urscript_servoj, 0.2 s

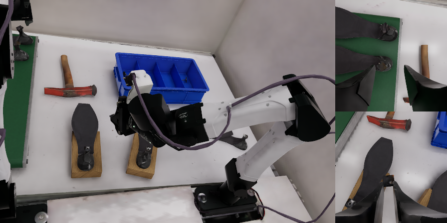R joints 76 85 48 3 48 30, 202 34 159, 85 34 -41, 35 -93 -5, 15. L joints 1 122 112 -31 5 -8, 566 298 180, 74 -6 -67, 6 -99 15, 46. Camera -267 192 715, 61 -39 -69, -25 -92 30
servoj([1.3191, 1.4863, 0.8422, 0.0445, 0.8329, 0.5266]) # right
rq_move(211) # right
servoj([0.0230, 2.1247, 1.9492, -0.5480, 0.0821, -0.1310]) # left
rq_move(121) # left

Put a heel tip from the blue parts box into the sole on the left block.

servoj([1.4297, 1.5695, 0.8789, 0.1361, 1.0011, 0.5700]) # right
rq_move(255) # right
